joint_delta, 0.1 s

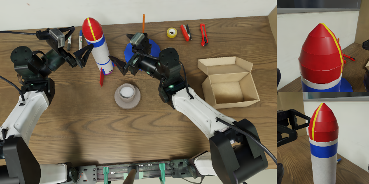R joints 24 91 54 39 -30 -1, 410 13 309, 60 80 1, 80 -60 1, 97. L joints 3 91 56 38 53 -2, 449 147 319, 66 -75 2, -75 -66 -1, 93. Camera 54 -25 835, 34 -2 -94, -7 -100 0

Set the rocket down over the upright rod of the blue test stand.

R500500500500500500501 L512487484509514498501
